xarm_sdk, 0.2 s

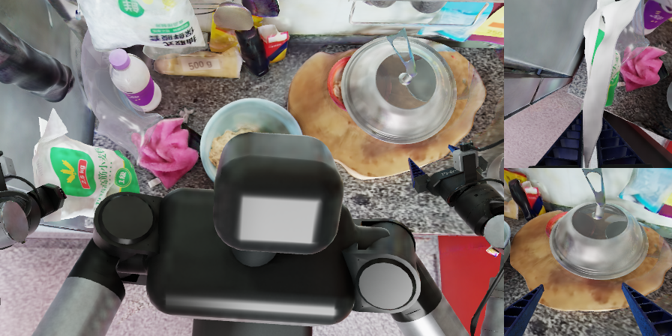R 253 -418 231, 77 30 -56, 37 -93 0, 103. L 87 437 314, 35 10 -93, 49 -87 9, 15. Camera -5 0 1203, 20 1 -98, 6 -100 0
right.set_servo_cartesian([253.1, -417.9, 231.2, -179.9, -56.0, 21.3])
right.set_gripper_position(850)
left.set_servo_cartesian([87.2, 436.7, 313.7, 174.5, -20.7, 31.6])
left.set_gripper_position(124)

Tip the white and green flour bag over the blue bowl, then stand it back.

left.set_servo_cartesian([88.0, 435.7, 309.8, 174.3, -20.7, 31.6])
left.set_gripper_position(0)
